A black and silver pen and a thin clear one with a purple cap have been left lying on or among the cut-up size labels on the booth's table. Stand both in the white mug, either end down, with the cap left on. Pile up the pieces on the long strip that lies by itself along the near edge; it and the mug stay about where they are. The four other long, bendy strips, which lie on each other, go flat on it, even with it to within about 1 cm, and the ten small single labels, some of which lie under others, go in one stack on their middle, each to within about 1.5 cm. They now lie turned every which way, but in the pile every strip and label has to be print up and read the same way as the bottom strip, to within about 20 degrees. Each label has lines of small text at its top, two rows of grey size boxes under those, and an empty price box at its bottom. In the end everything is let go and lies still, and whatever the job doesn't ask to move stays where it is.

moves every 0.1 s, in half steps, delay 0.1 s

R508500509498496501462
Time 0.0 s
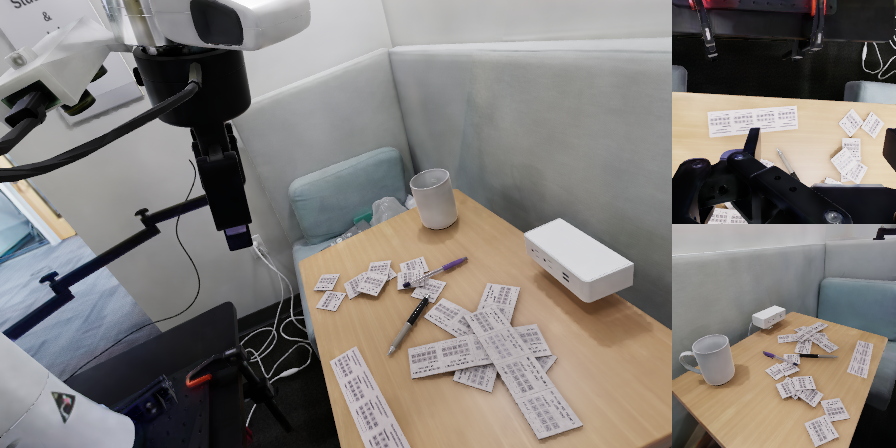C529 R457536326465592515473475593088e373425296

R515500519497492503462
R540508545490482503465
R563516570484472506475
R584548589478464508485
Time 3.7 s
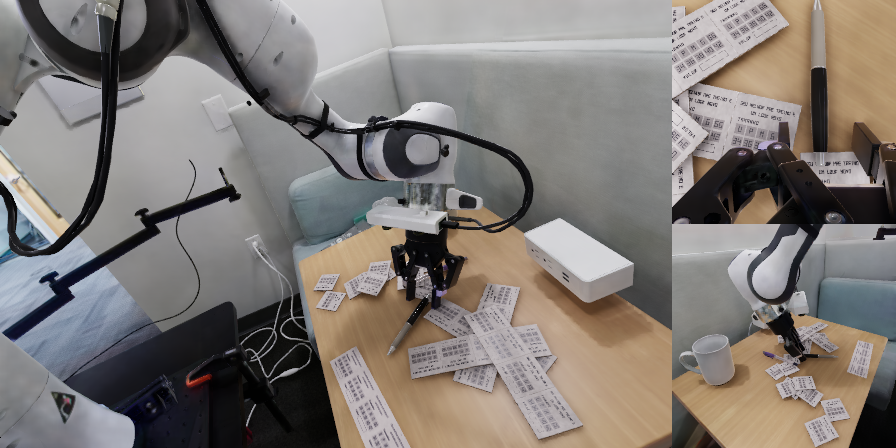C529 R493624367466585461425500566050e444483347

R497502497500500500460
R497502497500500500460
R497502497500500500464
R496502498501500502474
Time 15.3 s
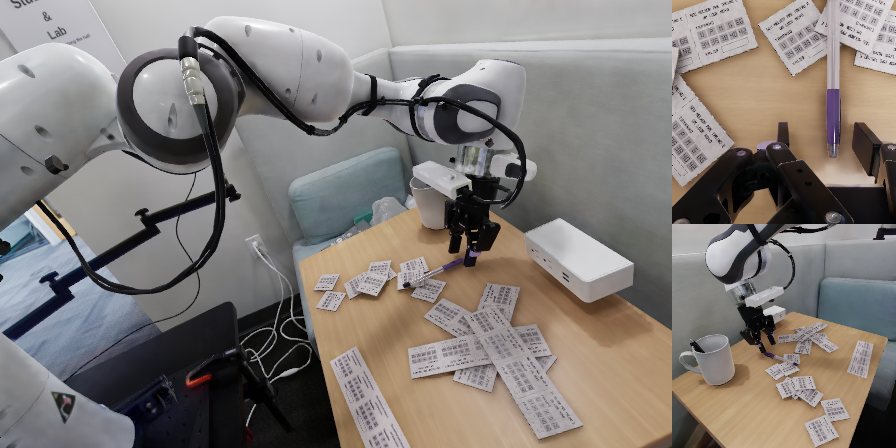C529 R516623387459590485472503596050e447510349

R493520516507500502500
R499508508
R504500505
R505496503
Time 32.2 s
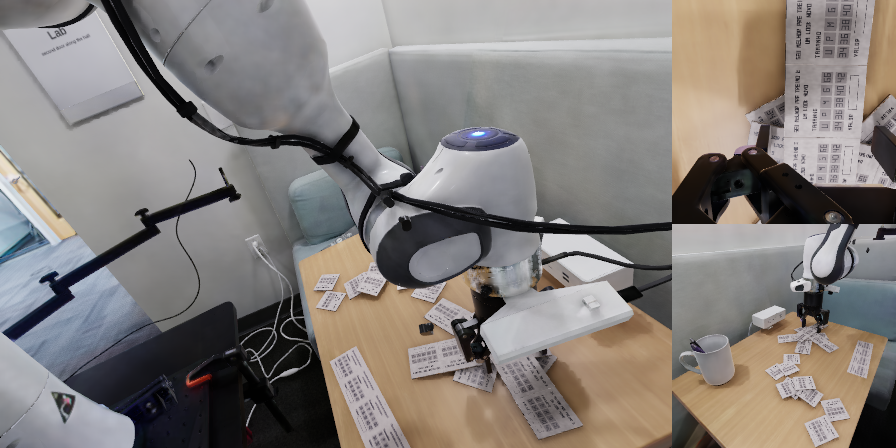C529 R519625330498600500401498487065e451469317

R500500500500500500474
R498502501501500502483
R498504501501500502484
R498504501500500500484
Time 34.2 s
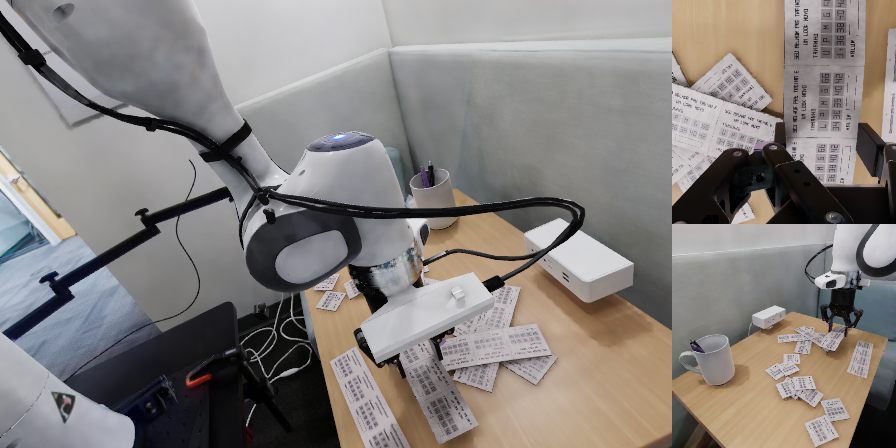C529 R482615330497600495404496471054e436450321

R381480491495490491490
R397486494497490490490
R429504496498494491490
R461524496499496493490
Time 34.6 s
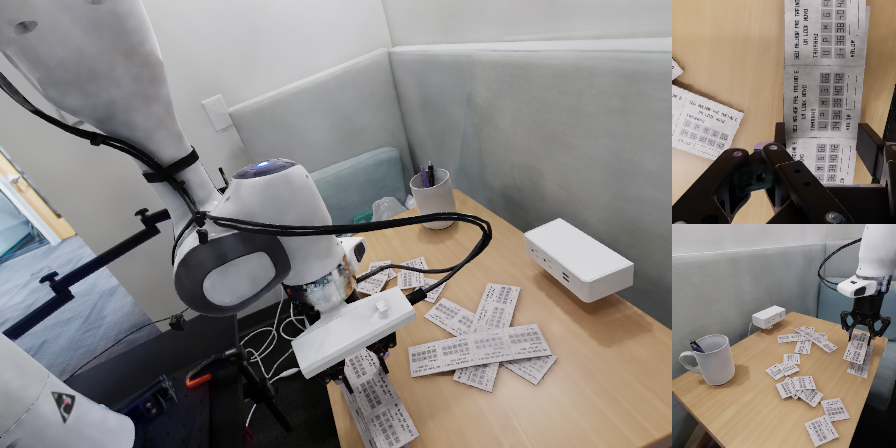C529 R463615329499600493407496465054e432447326

R492538496499500493490
R511552494499502493490
R518554493499502493490
R523552497499502493490
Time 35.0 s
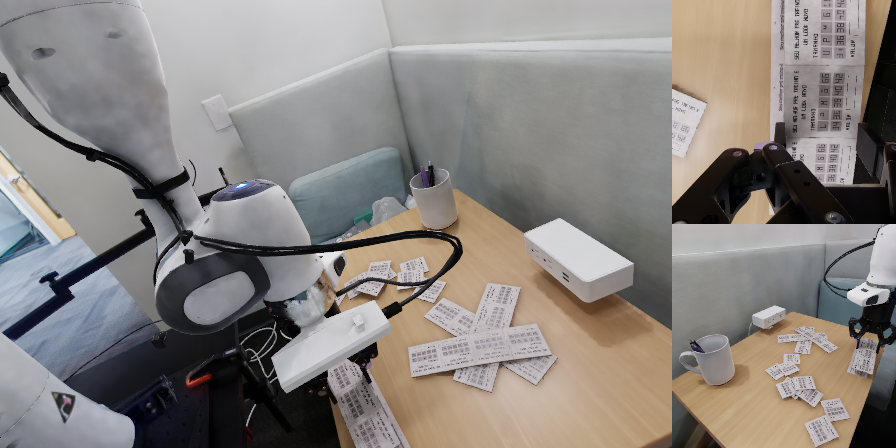C529 R459620329499600493407497463054e434451330

R526540500501502494490
R525530502501504494490
R527518504501504494490
R525510505501504494490
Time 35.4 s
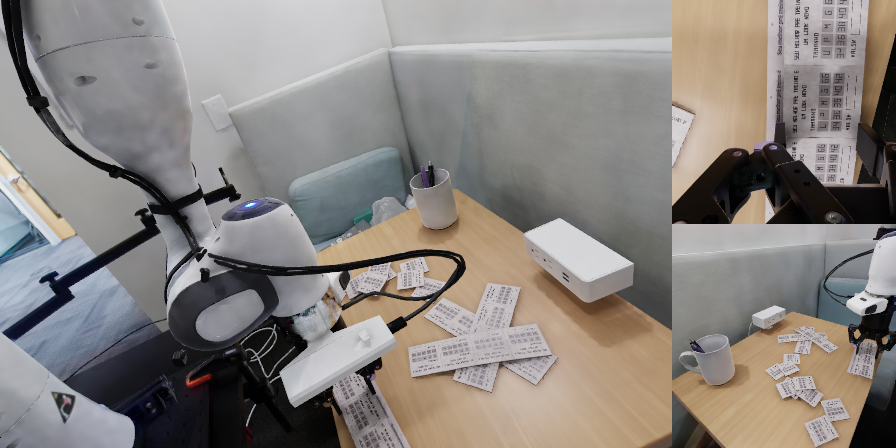C529 R459624328499600492407496463054e437455332

R524506507502504493490
R522504505502504493490
R522504505501504494490
R518504503
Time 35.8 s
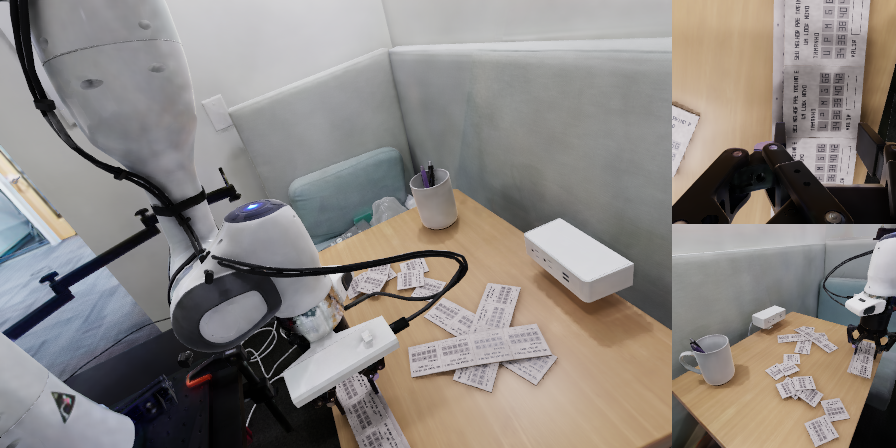C529 R461625328501600493407498464054e438456332

R513504500
R507502499
hold
hold
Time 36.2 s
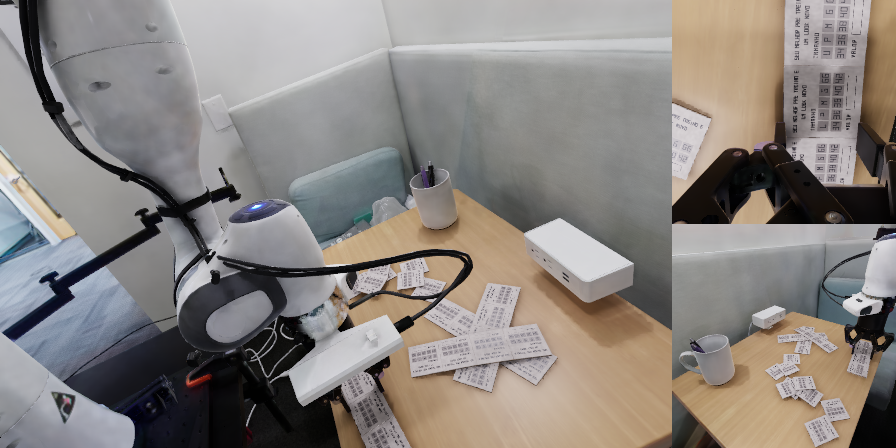C529 R462625329502600493406499465054e438457333

hold
hold
hold
hold
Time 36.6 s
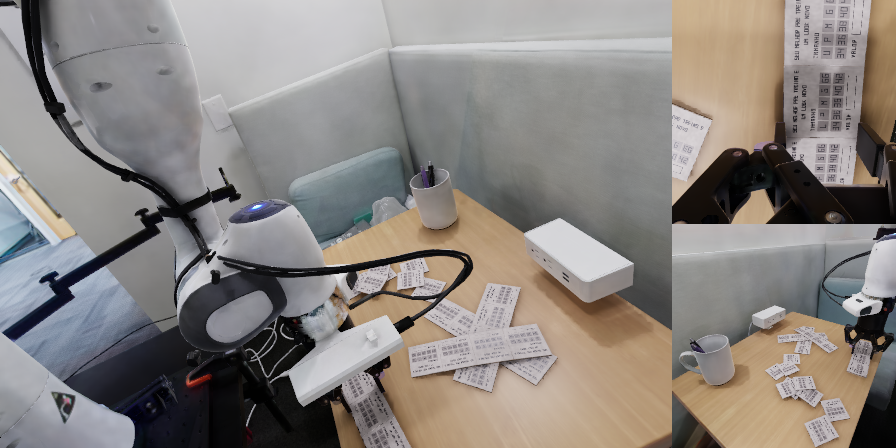C529 R462625329502600492406499465054e438457333

hold
hold
hold
R497498500500500500523
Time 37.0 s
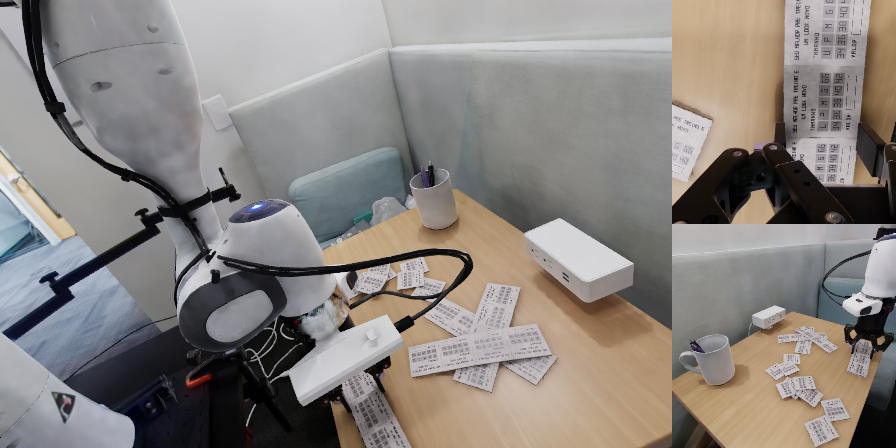C529 R462625329502600492406499465054e438457333

R497496500500500500523
R506480501501508502523
R513462503501518502514
R529442507503542500505
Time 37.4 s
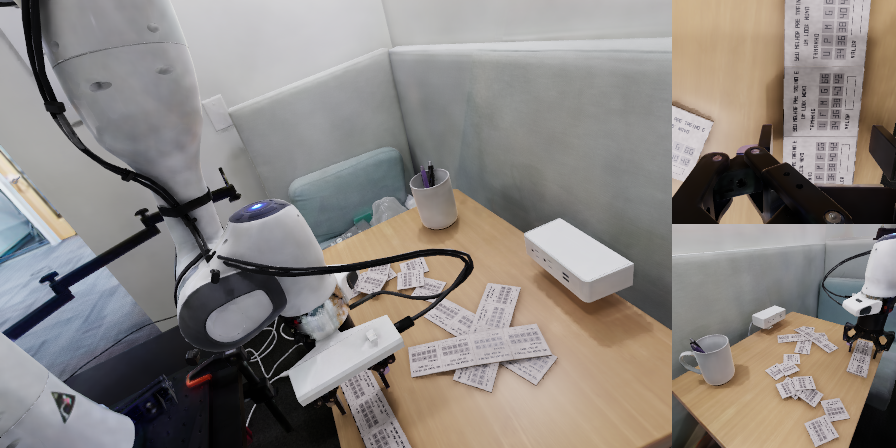C529 R463625329503600492405500467078e437456332

R543428511504562502500
R559432519505580503500
R569442524507590505500
R576462526508598504500
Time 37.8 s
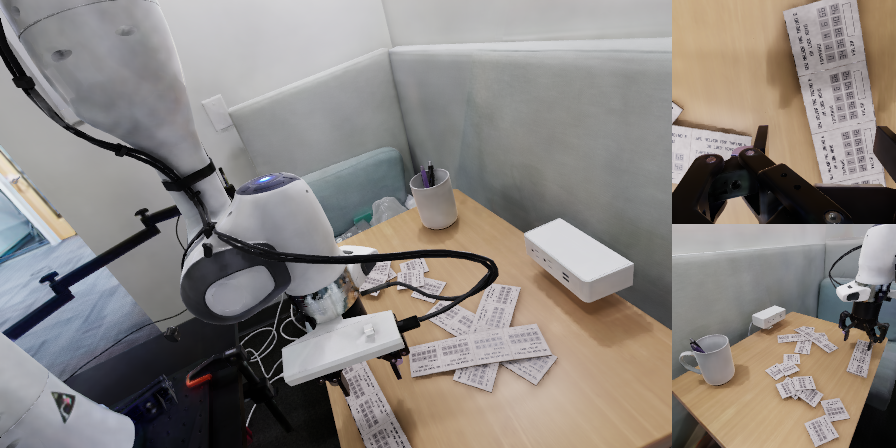C529 R470618329502600492400501496077e434451330

R576480526508602504500
R576492526508602504500
R577500527508602504500
R580506528507604502500
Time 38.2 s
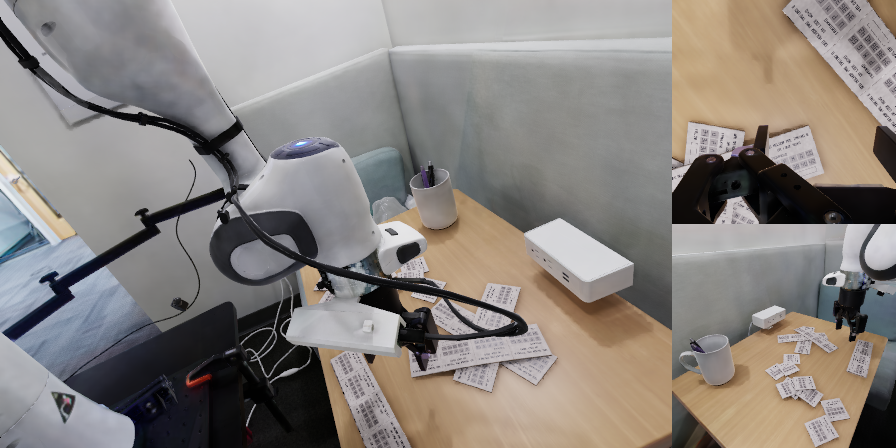C529 R481613331500600495411502546077e432449328

R581510526505604503500
R582514524504604502500e528538518
R583516522504602502500e528542524
R582532521503598503500
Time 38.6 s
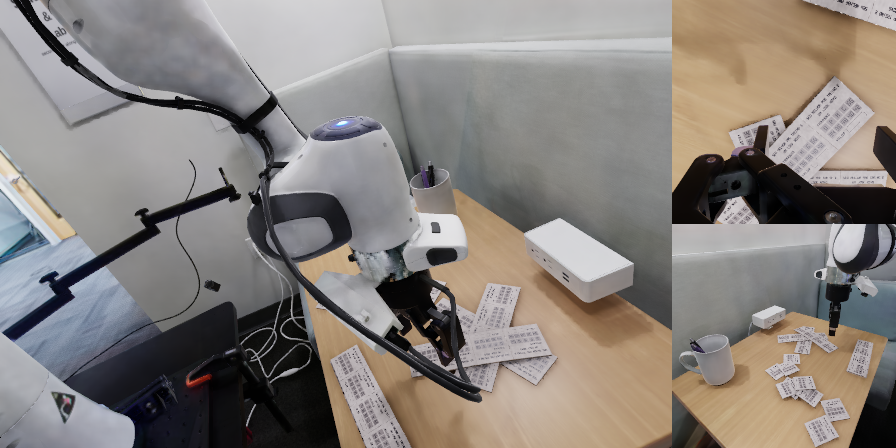C529 R494612335500600500453500588077e435452331

R578546519503596503500
R569560518501582502500
R558568517500568503500
R539566512500546503500
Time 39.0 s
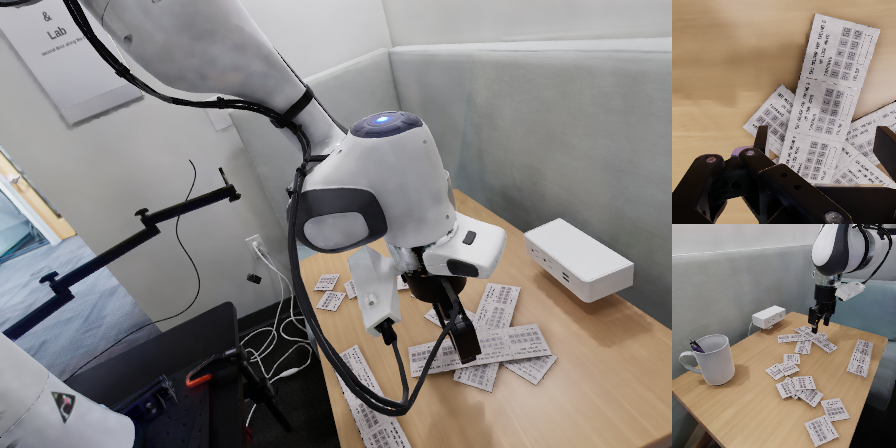C529 R504617337502600501495499600077e438459334

R526560507501528504500
R517544504501516504500
R511530504501508504500
R508518504501504504500
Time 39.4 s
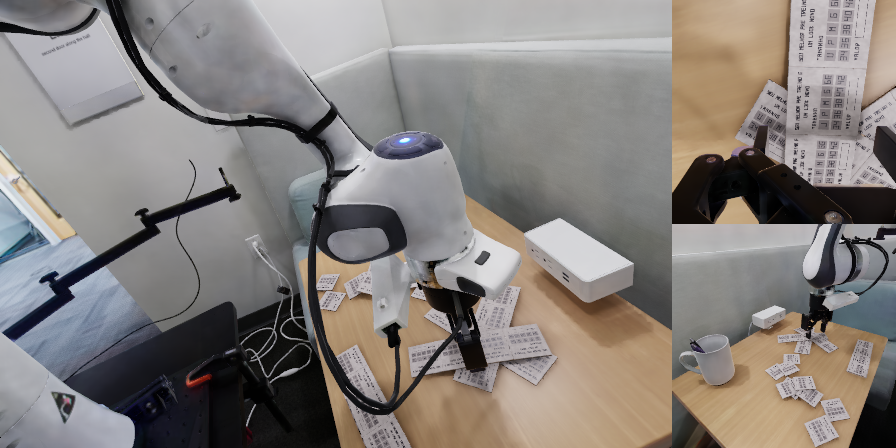C529 R506623338501600500506500600077e441465337

R505512503
R503508503
R501508502
R501508502
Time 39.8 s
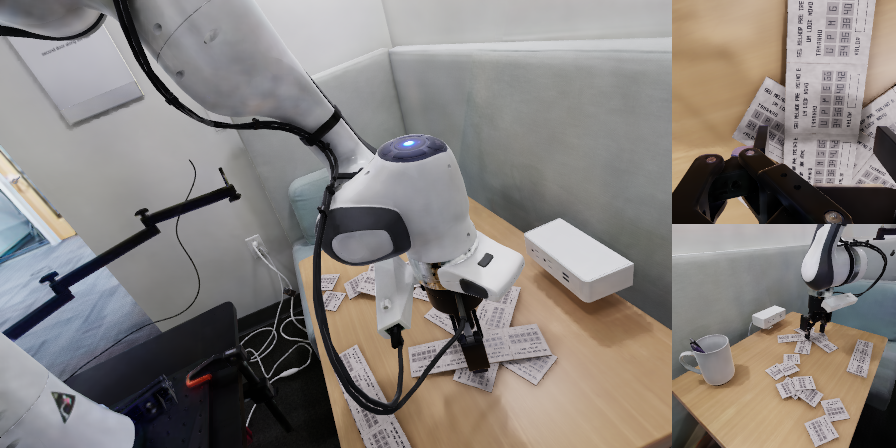C529 R507624338501600500507500600077e442466338

R501508502
R500506500
R500504500
hold
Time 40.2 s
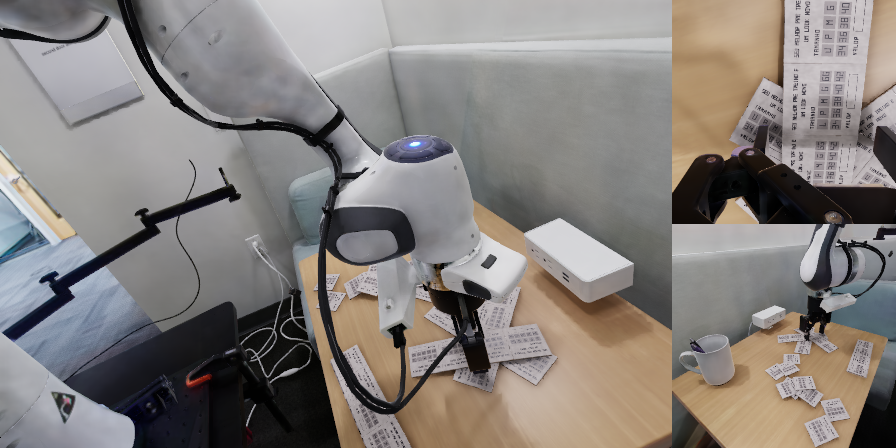C529 R507625338500600500507500600077e442467338

hold
hold
hold
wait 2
R498498501502500499461
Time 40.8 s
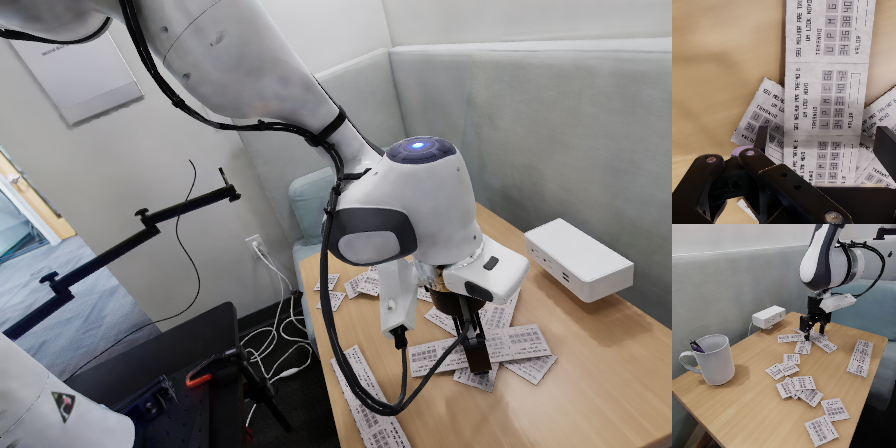C529 R507626338500600500508500600077e443467338

R498498501502500499461
R498498501502500499464
R498498501502500499474
R498498501500500500484
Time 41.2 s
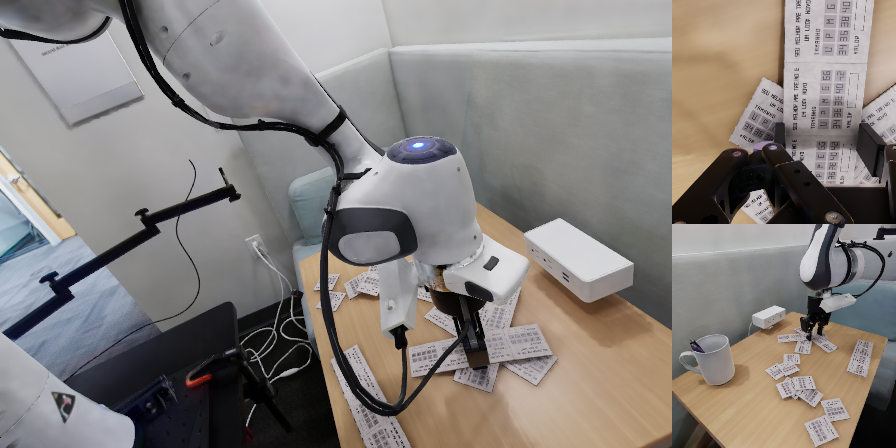C529 R508625338500600501508499600054e443467337

R499500498500500500484
R499500498500500500484
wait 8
R499488498
R499478498
R497454500500498500490
R496430498500496500490
R481418495500478500490
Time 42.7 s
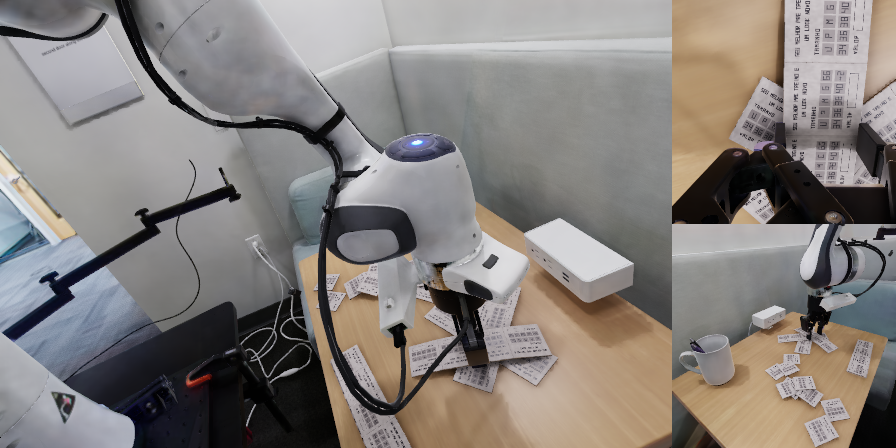C529 R508624338500600501508499600054e442466337

R464416494498460501490
R437436490497432503490
R419454484495414504490
R408472482497400503490
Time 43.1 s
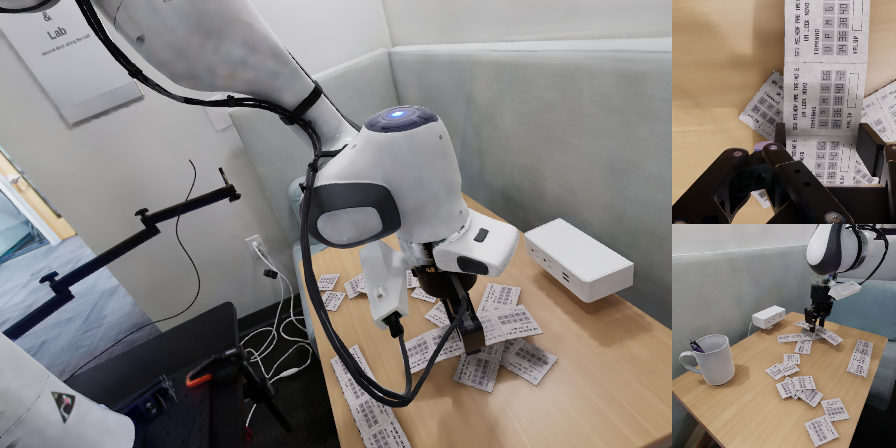C529 R503614337500600501482499598054e438457333

R406482484498394501490
R409484481500390500490
R413484479500390500490
R415482479499388498490
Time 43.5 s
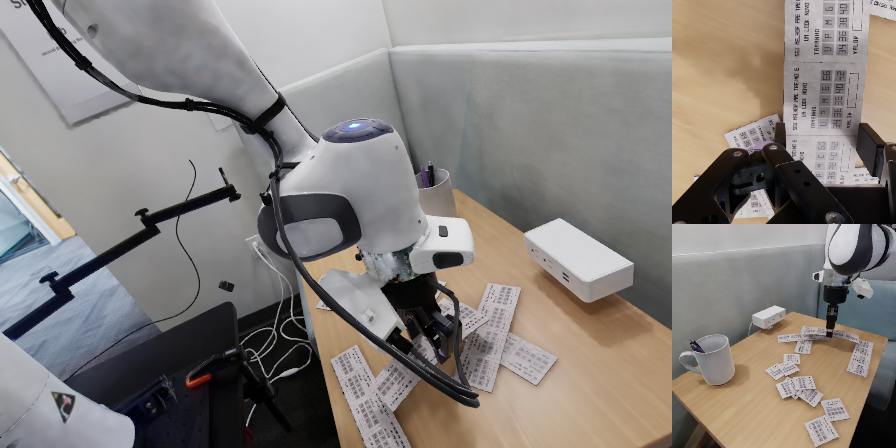C529 R490614335497600500440499580054e435452329

R417482481500388497490
R416482483500388497490
R416482486500390497490
R419482484500392497490
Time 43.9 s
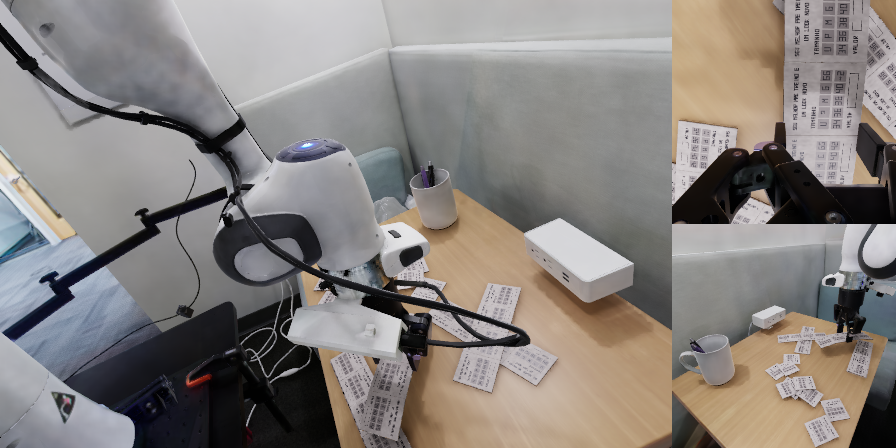C529 R476614332498600498404498529054e433448324

R422482484500394497490
R433486488500406497490
R443488487502418496490
R467506488502442496490
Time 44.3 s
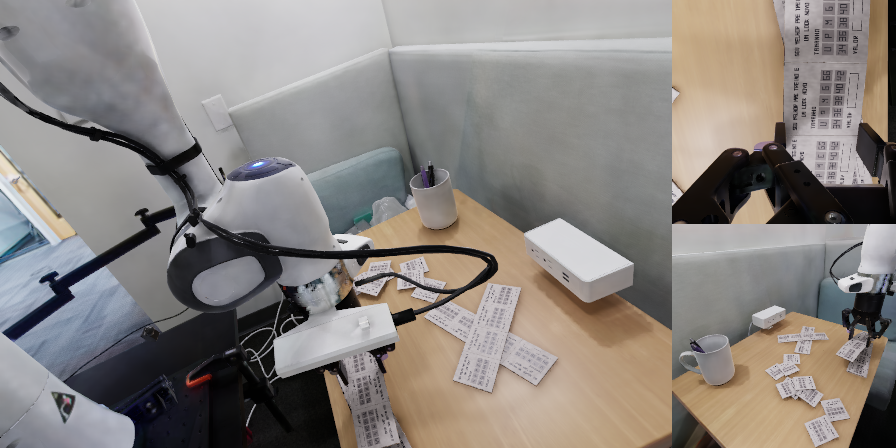C529 R465614331498600497401498486054e432446323

R483522488499462496490
R500540490499478496490
R508556491499486496490
R511560494497492497490
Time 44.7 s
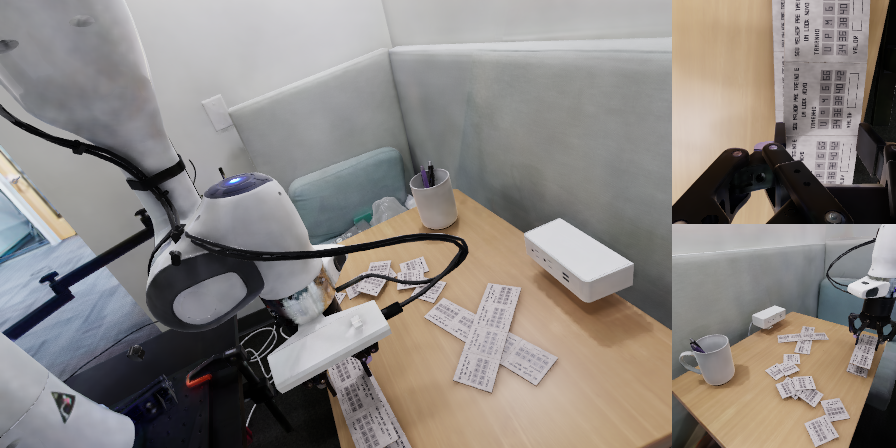C529 R460616330500600498405499468054e433447323

R516560494497494497490
R520546496497494497490
R522534498497494497490
R523522499497494497490
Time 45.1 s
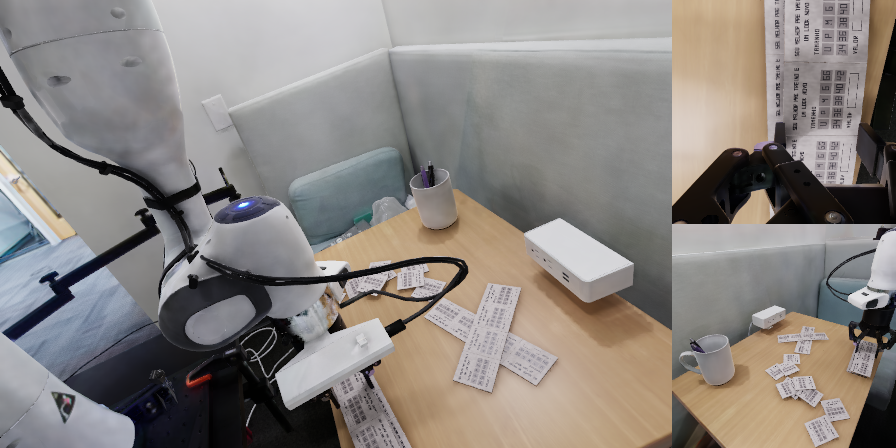C529 R459623329499600498406499467054e438454325

R523514499499496496490
R520508499499496496490
R519508498499496496490
R516506497
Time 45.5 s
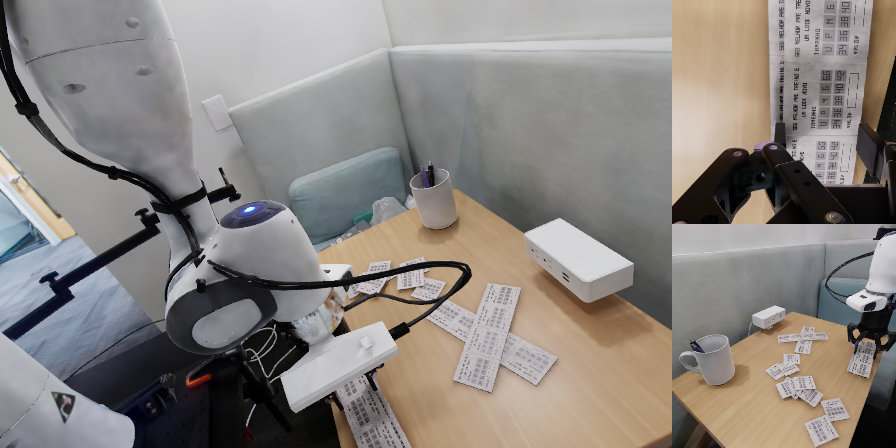C529 R460624330499600498406499467054e439455326

R516506497
R513506497
R512506498
R506504501
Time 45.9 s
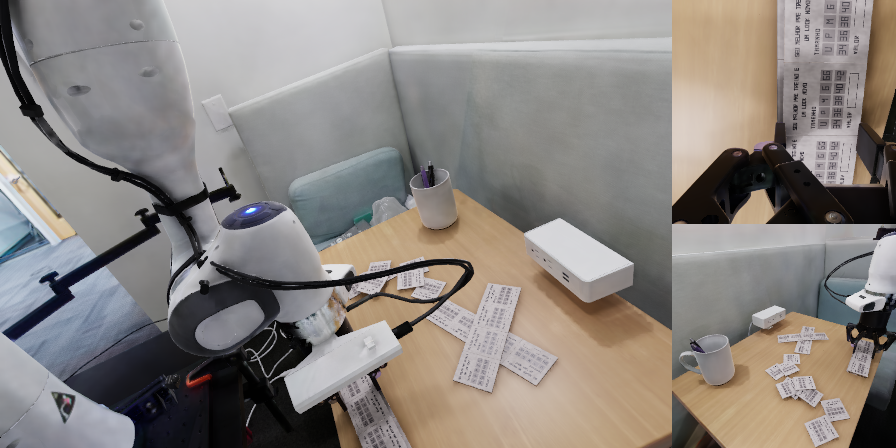C529 R461624329501600498406500465054e440456326

hold
hold
hold
hold
